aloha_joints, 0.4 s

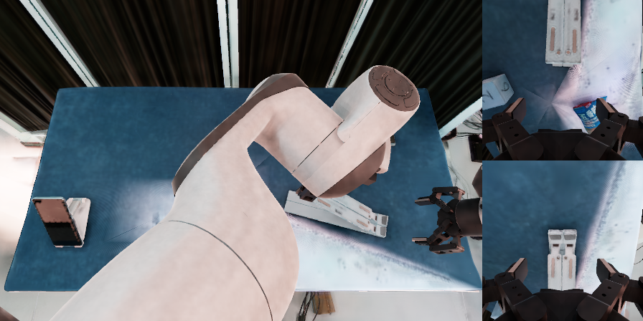R joints -54 5 21 -143 32 134 -2, 390 -420 120, 9 43 -90, -98 19 -1, 85. L joints -68 16 27 -110 -1 120 15, 452 -134 227, 2 13 -99, -98 18 0, 85. Camera 207 -9 870, 38 2 -93, 7 -100 1
[-1.188, 0.286, 0.478, -1.917, -0.020, 2.101, 0.258, 1.00, -0.947, 0.096, 0.365, -2.499, 0.550, 2.331, -0.033, 1.00]

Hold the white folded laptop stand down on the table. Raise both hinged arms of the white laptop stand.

[-1.182, 0.261, 0.468, -1.943, -0.011, 2.115, 0.265, 1.00, -0.947, 0.095, 0.364, -2.499, 0.550, 2.329, -0.033, 1.00]
